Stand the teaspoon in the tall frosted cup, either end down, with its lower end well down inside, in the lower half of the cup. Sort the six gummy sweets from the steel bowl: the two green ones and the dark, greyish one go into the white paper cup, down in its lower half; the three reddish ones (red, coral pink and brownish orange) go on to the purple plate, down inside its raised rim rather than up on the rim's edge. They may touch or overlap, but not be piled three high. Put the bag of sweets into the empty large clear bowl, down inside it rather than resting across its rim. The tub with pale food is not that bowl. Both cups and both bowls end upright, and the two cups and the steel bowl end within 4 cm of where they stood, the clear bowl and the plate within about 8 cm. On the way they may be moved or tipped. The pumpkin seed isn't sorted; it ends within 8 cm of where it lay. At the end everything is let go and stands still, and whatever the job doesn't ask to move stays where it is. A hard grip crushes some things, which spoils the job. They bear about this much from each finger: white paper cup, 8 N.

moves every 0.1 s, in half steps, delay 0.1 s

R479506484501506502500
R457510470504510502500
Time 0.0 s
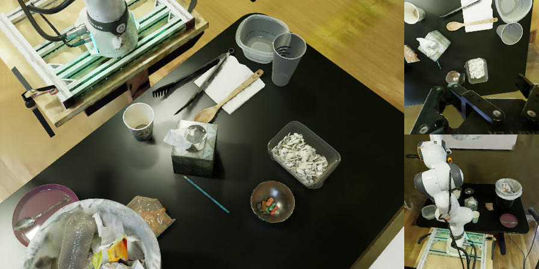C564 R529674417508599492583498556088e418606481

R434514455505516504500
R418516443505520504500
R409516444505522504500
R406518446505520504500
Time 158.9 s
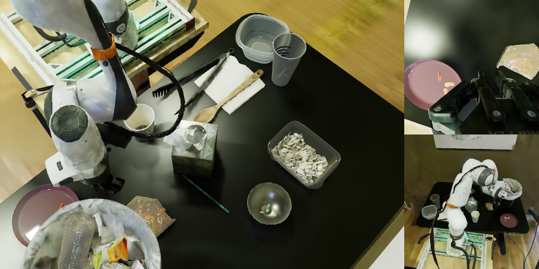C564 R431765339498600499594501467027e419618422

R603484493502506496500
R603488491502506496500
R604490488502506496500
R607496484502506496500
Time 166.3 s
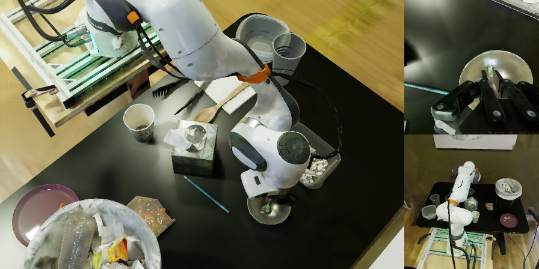C564 R538785338499600503589502454018e466654404

R511534475495498499500
R512536472492498498500
R512536472492498498500
R510534473493498500500
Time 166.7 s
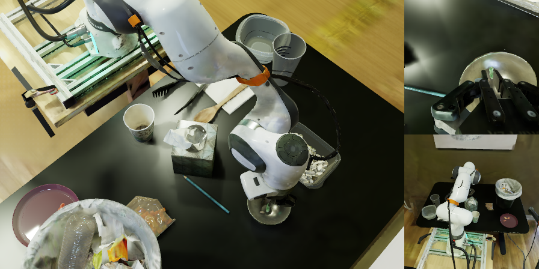C564 R538788338499600503589502454018e466655403

R511532475493498500500
R513530474493498500500
R512530472493498500500
R512532472493498500500
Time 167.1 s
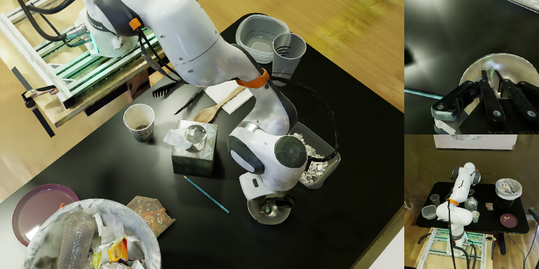C564 R537789338499600503589502454018e466656403

R512532472493498500500
R512532472493498500500
R513532474493498500500
R513528474493498500500
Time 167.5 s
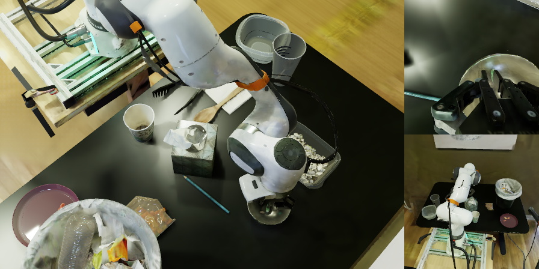C564 R537791338499600504589502454018e466658403

R513524474491498501500
R512522472491498501500
R512520472491496501500
R513520474491496501500
R513520474491496501500
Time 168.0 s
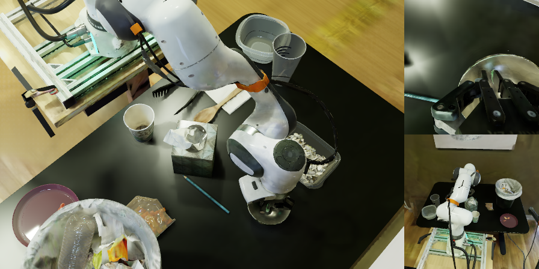C564 R538792338500600503588502453018e467659402

R510518478493496500500
R507518484
R502516492
R498516497
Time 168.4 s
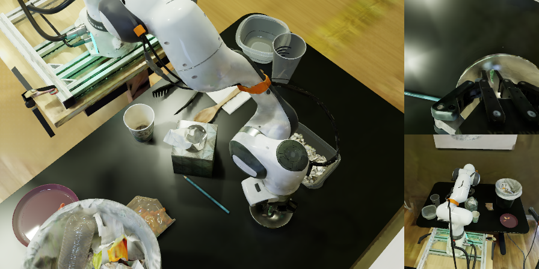C564 R539792335500600500589500455018e468660402

R496516500
R496516500
R495516503
R495516503
R497508502
R497498502
R498492501
R500486500
R501486497
R501486495
